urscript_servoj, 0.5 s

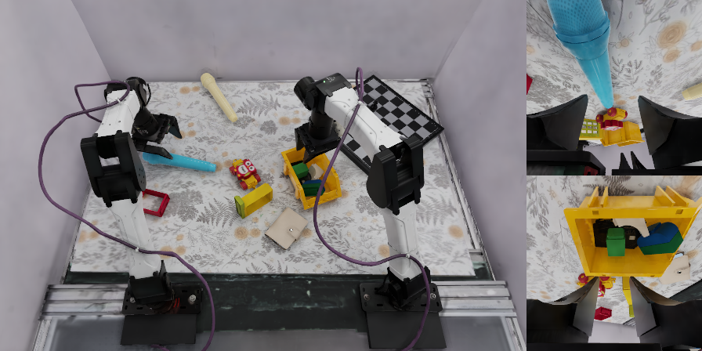R joints 28 126 120 -82 1 97, 374 -77 122, 3 -2 -100, -94 -35 -2, 42. L joints 8 128 111 -70 7 -65, 437 318 76, 8 -13 -99, 95 -28 11, 70. Camera -174 35 950, 50 1 -87, -1 -100 -1
servoj([0.4828, 2.2001, 2.0867, -1.4365, 0.0254, 1.6877]) # right
rq_move(139) # right
servoj([0.1477, 2.2351, 1.9399, -1.2153, 0.1305, -1.1308]) # left
rq_move(60) # left

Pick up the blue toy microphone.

servoj([0.4830, 2.2001, 2.0975, -1.4485, 0.0254, 1.6849]) # right
servoj([0.1532, 2.2352, 1.9572, -1.3046, 0.1044, -1.1805]) # left
rq_move(58) # left
